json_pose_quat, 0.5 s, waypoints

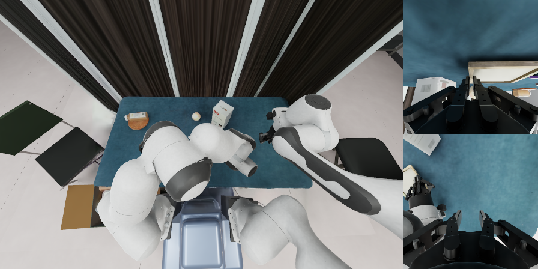R 358 -336 244, 0 0 -100, 6 -100 0, 36. L 419 -103 34, 67 45 -59, -56 83 0, 7. Camera 104 2 879, 40 1 -92, 3 -100 0
{"right": {"position": [0.358, -0.336, 0.244], "rotation": [0.000, 0.999, 0.032, 0.000], "gripper": 0.036}, "left": {"position": [0.419, -0.103, 0.034], "rotation": [0.434, -0.259, 0.853, 0.133], "gripper": 0.007}}

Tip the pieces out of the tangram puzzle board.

{"left": {"position": [0.423, -0.108, 0.025], "rotation": [0.441, -0.259, 0.849, 0.133], "gripper": 0.000}}
